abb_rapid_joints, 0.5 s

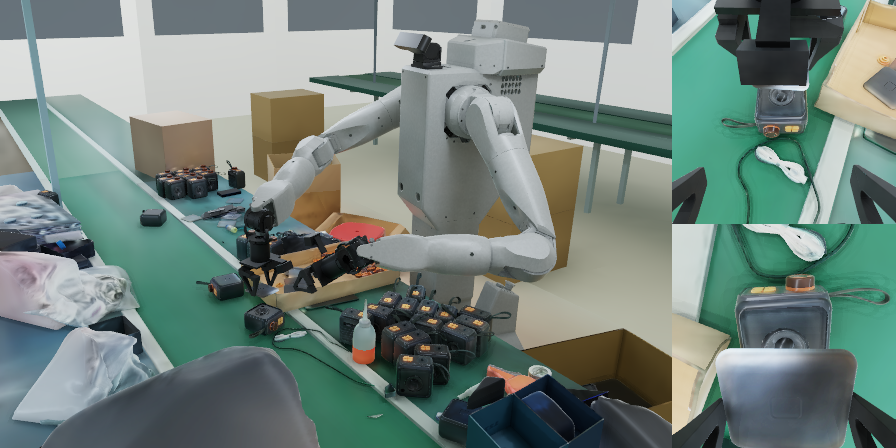R joints -66 -5 85 55 19 -16 79, 660 116 121, 0 0 -100, 82 57 0, 73. L joints 2 46 -11 -104 20 30 45, 563 249 186, 48 -65 -59, -81 -58 -1, 90. Camera 1008 1701 902, -32 -88 -34, -94 34 0
T_ROB_R: MoveAbsJ [-66.2,-5.4,84.6,54.8,18.8,-15.7,78.6], vmax, fine, tool0;
T_ROB_R: g_MoveTo 73.4;
T_ROB_L: MoveAbsJ [1.6,45.9,-10.9,-103.8,19.9,30.5,44.5], vmax, fine, tool0;
T_ROB_L: g_MoveTo 89.8;

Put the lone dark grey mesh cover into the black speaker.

T_ROB_R: MoveAbsJ [-66.0,-5.0,84.7,54.4,18.7,-15.4,78.3], vmax, fine, tool0;
T_ROB_R: g_MoveTo 63.0;
T_ROB_L: g_MoveTo 90.0;
